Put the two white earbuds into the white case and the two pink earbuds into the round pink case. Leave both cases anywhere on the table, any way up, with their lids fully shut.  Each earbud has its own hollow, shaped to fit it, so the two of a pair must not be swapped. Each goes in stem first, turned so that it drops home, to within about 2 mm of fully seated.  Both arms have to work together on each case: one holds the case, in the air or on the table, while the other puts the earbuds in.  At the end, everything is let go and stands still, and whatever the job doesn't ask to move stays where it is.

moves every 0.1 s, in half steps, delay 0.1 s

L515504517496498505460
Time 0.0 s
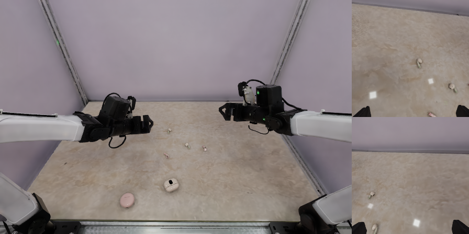C540 R554612397458544580591526533089 L464622388538557573592471475089

L532506533492498508460
L551510554486496512460
L563502568486496512481
L559496562489494511487
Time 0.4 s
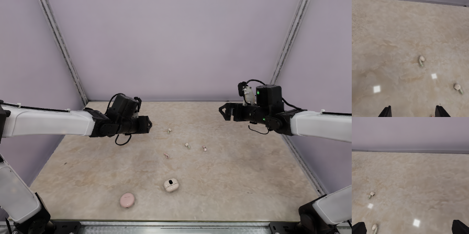C540 R554612397458544580591526533089 L469626393534563570594474477040

L554508558487494514500
L552522552484492517500
L552526552484492517500
L547538548483490519500
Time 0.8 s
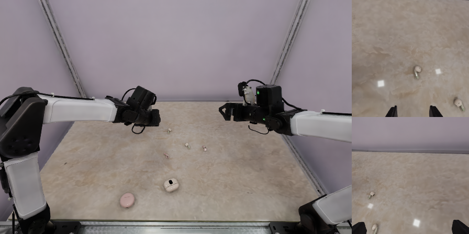C540 R554612397458544580591526533089 L478629403529570565596479480032

L541546541483490521500
L538546538483490521500
L532550531483492521500
L524550521485492520500
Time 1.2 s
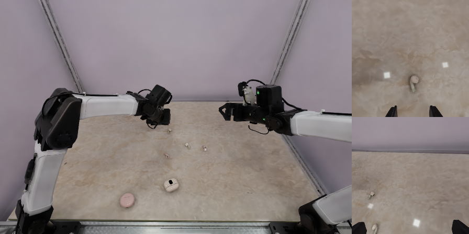C540 R554612397458544580591526533089 L486638411521578559598486484032

L513544514488492519500
L511534509489492515500
L508518508493492512500
L507510505496494509500
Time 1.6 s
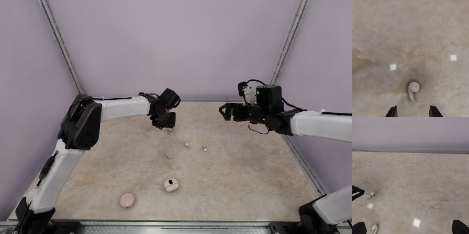C540 R554612397458544580591526533089 L489647414513584553599493486032

L505506504499494508500
L505506504499494508500
L507506505500494506500
L507506505500496506500
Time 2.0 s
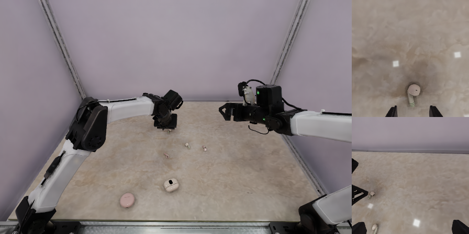C540 R554612397458544580591526533089 L490651415510586550599496487032

L505506504500496506500
L507502505500496506500
L507496505502496505500
L504492502503496503500
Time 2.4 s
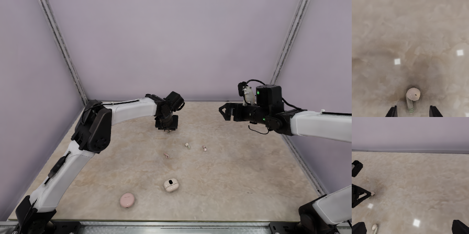C540 R554612397458544580591526533089 L491654416508587549599498488032

L502490501504496502500
L504486502504496502500
L503486503504496502500
L503486503504496502500
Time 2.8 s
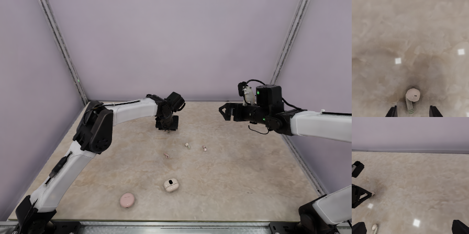C540 R554612397458544580591526533089 L491654416507587548599499488032

L503488503
L502492501
hold
hold
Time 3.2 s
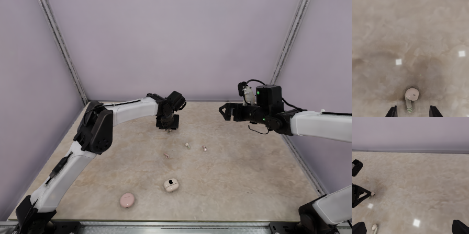C540 R554612397458544580591526533089 L491652416506587549599500489032

hold
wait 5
L500510504
L501518507501502498500
L500526511
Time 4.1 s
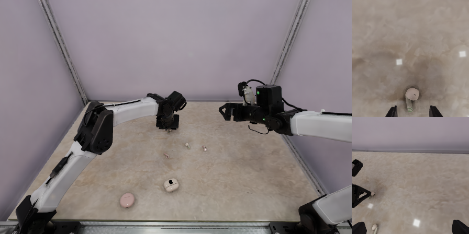C540 R554612397458544580591526533089 L491653416505587549599500489032

L501528513
L498530514501504498500
L498532510
L498532510
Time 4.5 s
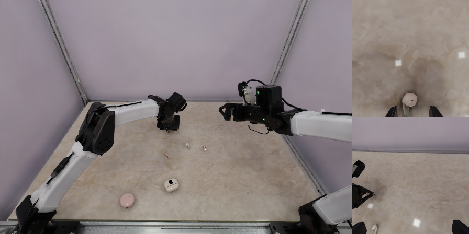C540 R554612397458544580591526533089 L492655417506586550599499489032

L496532509
L495534511
L495528511
L495518511
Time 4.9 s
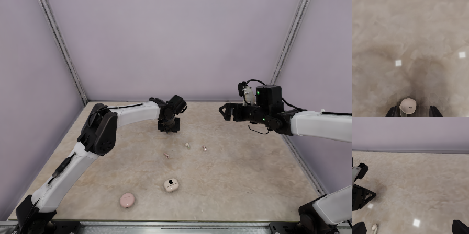C540 R554612397458544580591526533089 L492658417506586550599500489032

L495508511
L497500512
L497500512
L495500511
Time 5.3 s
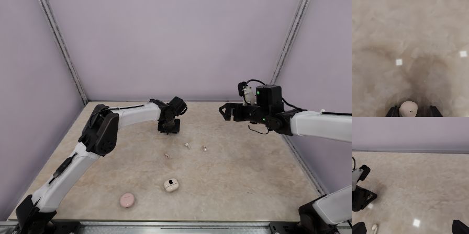C540 R554612397458544580591526533089 L492660417505587550599500489032

L496500509
L498502506
hold
L500504494
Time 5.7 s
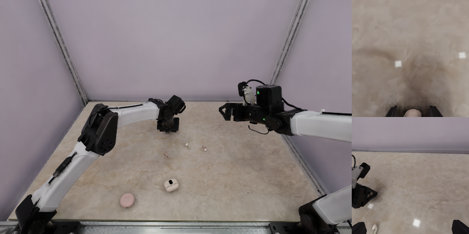C540 R554612397458544580591526533089 L492659419507586551599499488032

L501504492
L500504494
L500498496
L500498496
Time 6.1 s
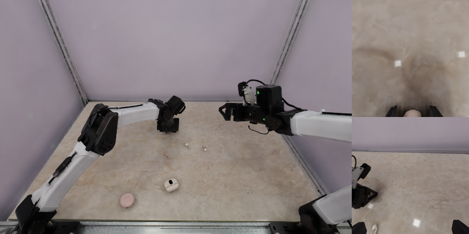C540 R554612397458544580591526533089 L492660419507586550599499488032

L500500496
L500500496
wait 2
L497500497499500502495
L497502497499500502495
L497502497499500502494
L499502497498500499494
L499502497498500499494
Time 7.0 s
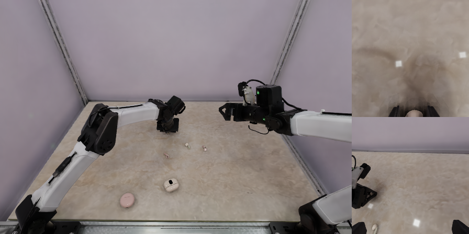C540 R554612397458544580591526533089 L491660419506586551599500488026

L499502497498500499494
L501502498498500499494
L501502498498500499494
L501500498498500499494
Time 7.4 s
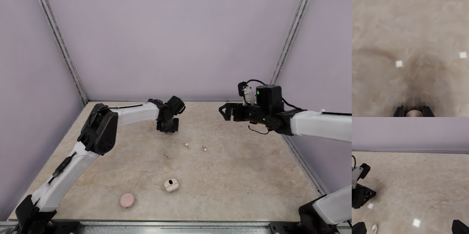C540 R554612397458544580591526533089 L491660419506586551599500488018

L501500498500500500494
L501502498500502500495
L501488498500500500495
L498474499500500500507
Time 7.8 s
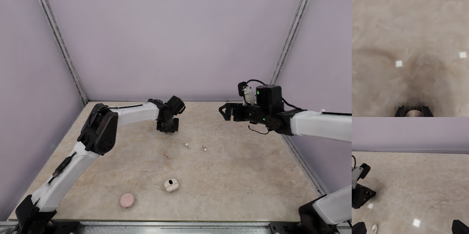C540 R554612397458544580591526533089 L491660419506586551599500488017

L499456497500504500500
L500438496500506500500
L503434493500518500500
L509428495504528500500
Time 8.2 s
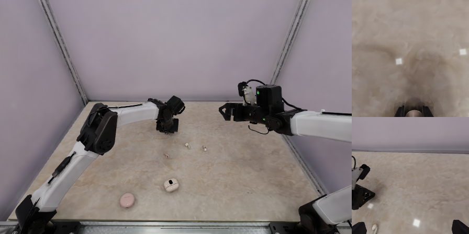C540 R554612397458544580591526533089 L491660417506588547599500486017

L514428497508540497500
L515434495510548496500
L517444501514552493500
L520448509515556491500
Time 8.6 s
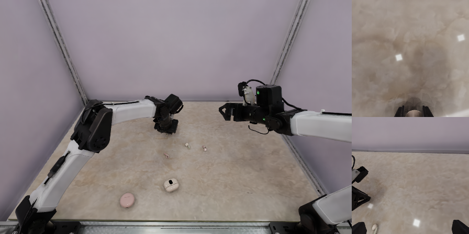C540 R554612397458544580591526533089 L491658412513590541595501469017

L523448512517556490500
L527446514518558488500
L526444511518558488500
L528444510518560488500
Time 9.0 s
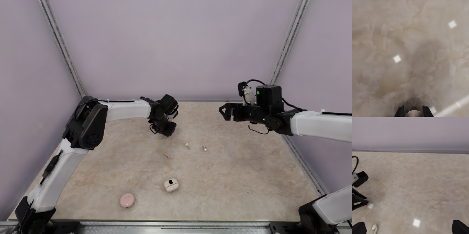C540 R554612397458544580591526533089 L491658409523591535584500446017

L528444510518560488500
L526446506518560488500
L524448504516560487500
L523450501515560489500
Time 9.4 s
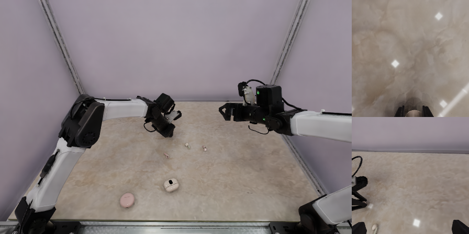C540 R554612397458544580591526533089 L492657406533590527566498425017

L523448501515560489500
L523450497514560488500
L522450494513560490500
L521450496513560490500
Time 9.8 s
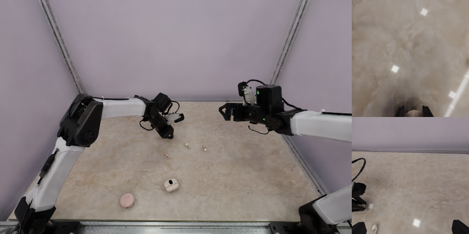C540 R554612397458544580591526533089 L494657403541590517544497410017

L522450499513560490500
L520460498511560489500
L515488495508552492500
L507516494504542495500
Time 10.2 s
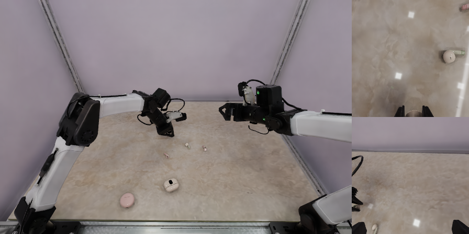C540 R554612397458544580591526533089 L496651401548588508519499402017

L503536493501532498500
L503534499501522498500
L504526506503514497500
L504520510504510495500
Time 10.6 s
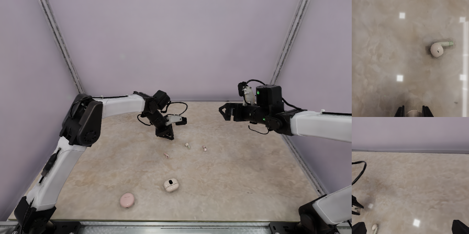C540 R554612397458544580591526533089 L495654398548588501504499400017

L504522510504506495500
L502528510502506496500
L502528510
L505522513
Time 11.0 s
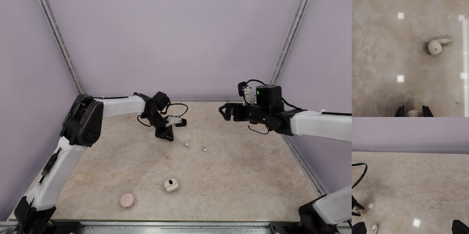C540 R554612397458544580591526533089 L495656398548588500501499400017

L505518513
L505514515
L506512516502500494500
L506512516502500494500
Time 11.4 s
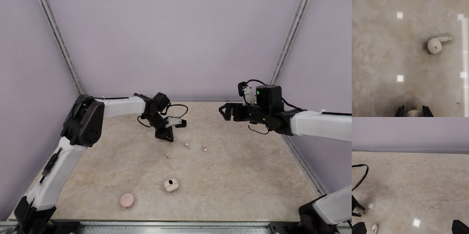C540 R554612397458544580591526533089 L495657398548588499501499400017

L505510513
L505506509
L506498507
L506492502
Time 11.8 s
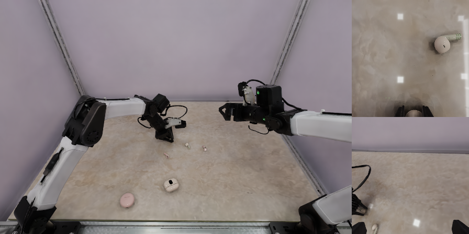C540 R554612397458544580591526533089 L495659399549587500501499400017

L504494502
L502494501
L502494501
L502496501
L502494501
L502496501
L502494501
L502496501
L502496501
L502496501
hold
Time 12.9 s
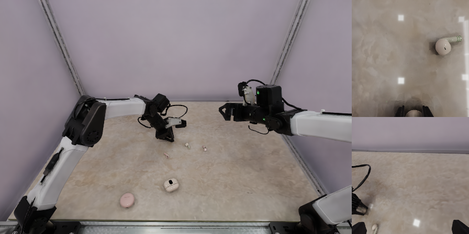C540 R554612397458544580591526533089 L496659400550587500501500400017

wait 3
L499504497
L498506499
L498510499
L498514499
L499514497
L499514497
L498514499
L498514499
L498514499
L497514497
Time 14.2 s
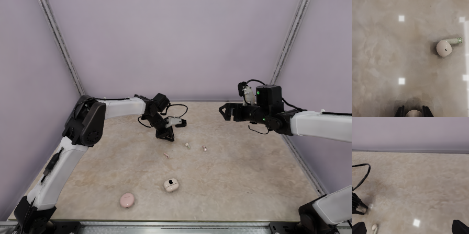C540 R554612397458544580591526533089 L496659400550586501501500400017

L497514497
L496514494
L494514493
L494510493
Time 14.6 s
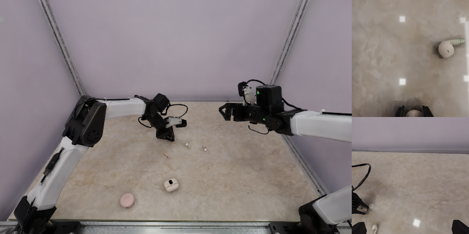C540 R554612397458544580591526533089 L496659400551586501501501400017

L497506497
hold
hold
R500500500500500500486 L497500501500500500514
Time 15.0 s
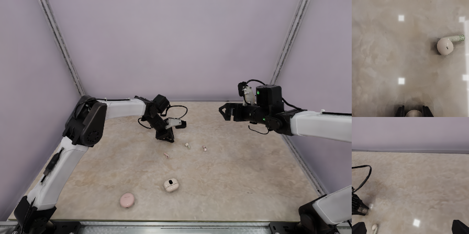C540 R554612397458544580591526533089 L496660400550587500501500400017

R500500500500500500486 L497500501502500501512
R500500500500500500490 L498500499500500500509
hold
hold
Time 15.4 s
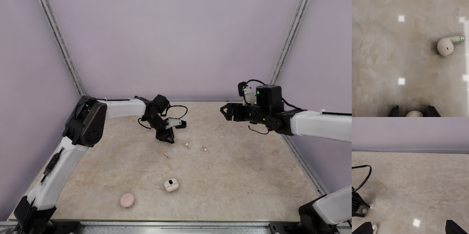C540 R554612397458544580591526533075 L496660400550586500501500400029

hold
L494488500
L487476499
R491506490498502499500 L484464497
R480512481496504498500 L477450497
R462524462491510496500 L477448497
R451536447487514495500 L477446499
R459536448487518495500 L484446502
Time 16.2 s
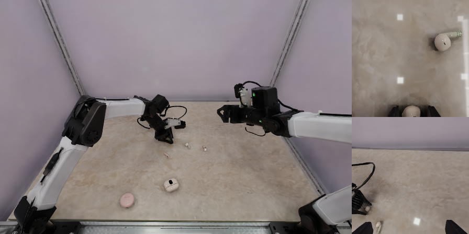C540 R549614394458546578591526533075 L494660399549587499500498400029

R468536447487522495500 L490446504
R473534450487528495500 L494446504505500498500
R467536445488528493500 L497446507506500496500
R482528460490524493500 L497446507506500496500
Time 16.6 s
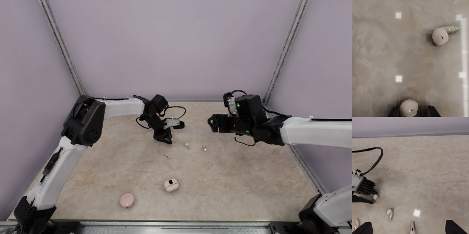C540 R539619385463552577593525528075 L493660398548588498500497400029

R485534463490526493500 L498448510508500497500
R483538463488528493500 L501460509506500496500
R467542454487530490500 L501480507
R472526464490522493500 L502498505
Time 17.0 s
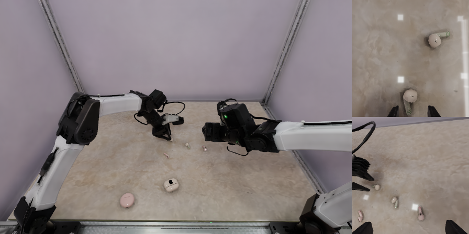C540 R533625377470558576595523520075 L492653399550587500500500400029

R474516469493526495500 L503506503
R474512469493528495500 L505506504
R463520458492530492500 L505504504
R469518465494522493500 L505506504
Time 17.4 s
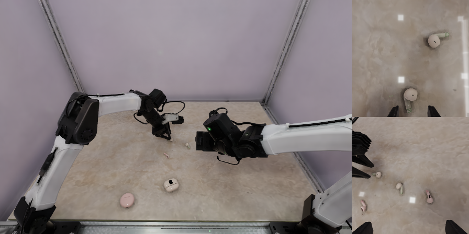C540 R526630370477563574597521512075 L492652399550587500500500400029

R478522465494524493500 L503508503
R481522464492528492500 L500512500
R465524455491528490500 L501514498
R472516464495522491500 L499516497
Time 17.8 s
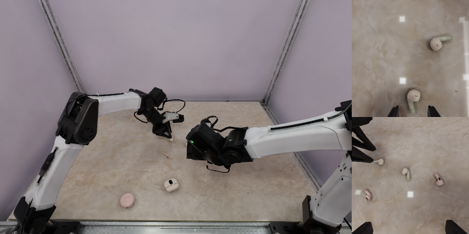C540 R519634363483568571598519505075 L493651400551586501500501400029

R480520461495524491500 L499516497
R486522461494526489500 L499516497
R468524452492526488500 L499512497
R477518462496520490500 L499506497
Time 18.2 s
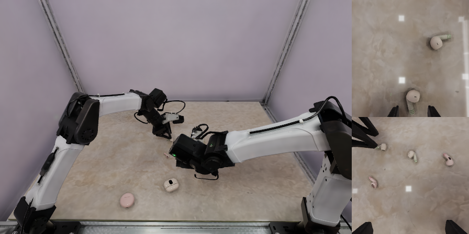C540 R511638356490573568599517497075 L493653400550587500500500400029

R485522459495520487500
R487522460495524485500
R470524453494524484500
R463530443494522484500
